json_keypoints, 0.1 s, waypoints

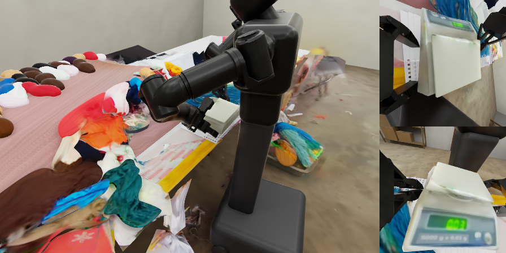R 188 -251 93, -60 29 -75, 78 -2 -63, 0. L 207 -23 37, -17 -65 -74, -95 31 -5, 94. Camera -113 920 736, 35 -75 -56, -91 -42 0
{"right": {"points": [259.9, -285.3, 183.0, 180.3, -250.5, 99.6, 195.8, -251.0, 87.0]}, "left": {"points": [227.8, 54.9, 125.2, 152.7, -5.6, 33.8, 261.2, -41.3, 39.8]}}

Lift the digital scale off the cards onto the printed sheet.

{"right": {"points": [260.3, -268.5, 189.0, 181.8, -229.9, 106.3, 197.3, -230.2, 93.7]}, "left": {"points": [237.7, 59.6, 134.5, 159.8, -2.7, 46.6, 267.0, -42.0, 53.9]}}
